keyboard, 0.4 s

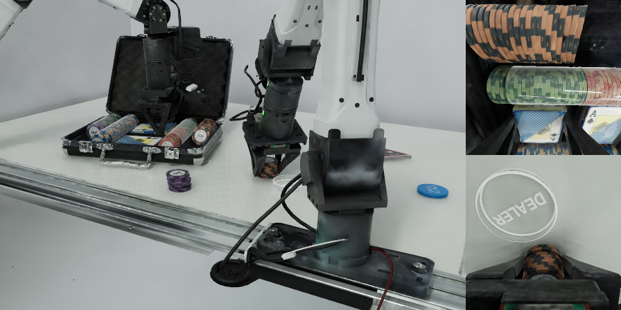R 67 304 818, -10 94 34, -96 0 -29, 40. L -154 277 1023, 4 100 1, -19 2 -98, 64. Camera 318, 0 32 95, 100 -1 0

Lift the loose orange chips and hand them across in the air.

R> x10 L> d8 r2 s1 l3 z13
